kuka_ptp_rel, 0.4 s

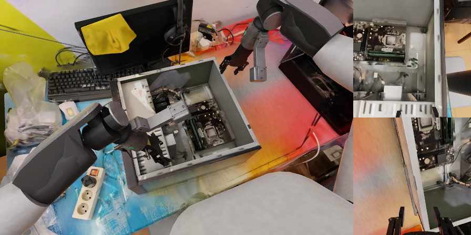R joints -87 125 88 -68 -1 -57 77, 512 -320 223, 12 17 -98, 31 93 20, 51. L joints -80 47 79 -117 -41 65 -56, 311 32 220, -9 -38 -92, -100 2 9, 58. Camera 119 68 832, 42 -18 -89, -39 -92 0

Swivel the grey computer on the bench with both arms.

R: PTP_REL {A1 -0.49, A2 0.00, A3 0.80, A4 -0.23, A5 -0.22, A6 0.11, A7 0.38}
R: GRIP(50.2)
L: PTP_REL {A1 -0.66, A2 -0.25, A3 0.83, A4 -0.29, A5 -1.67, A6 0.20, A7 1.65}
L: GRIP(58.0)
